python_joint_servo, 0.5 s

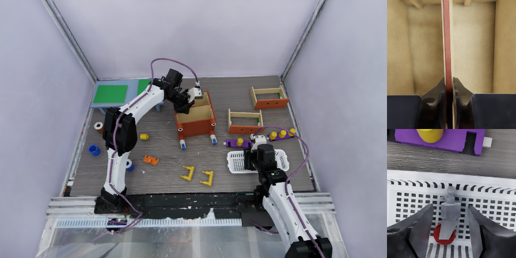R joints 6 30 10 -24 0 0, 194 -283 35, 72 8 -69, 11 -99 0, 41. L joints -29 126 110 -48 29 47, 421 7 112, 11 -62 -78, -99 -14 -3, 8. Camera -164 -24 929, 51 0 -86, -1 -100 -1
right.servo_j([0.097, 0.522, 0.174, -0.412, 0.001, 0.005])
right.gripper.move(0.041)
left.servo_j([-0.500, 2.192, 1.923, -0.829, 0.512, 0.821])
left.gripper.move(0.008)

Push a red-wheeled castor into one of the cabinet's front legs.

right.servo_j([0.106, 0.542, 0.141, -0.370, 0.016, 0.015])
left.servo_j([-0.497, 2.189, 1.912, -0.827, 0.497, 0.831])
left.gripper.move(0.000)
